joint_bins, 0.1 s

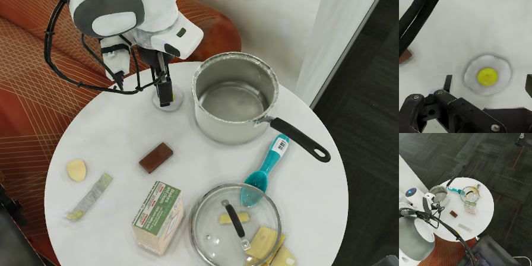R joints 1 37 -13 -113 13 149 6, 587 -132 50, -2 0 -100, 46 89 -1, 88. Camera 253 -644 875, 34 39 -86, 75 -66 0

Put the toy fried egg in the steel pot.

128 128 128 128 128 128 128 255
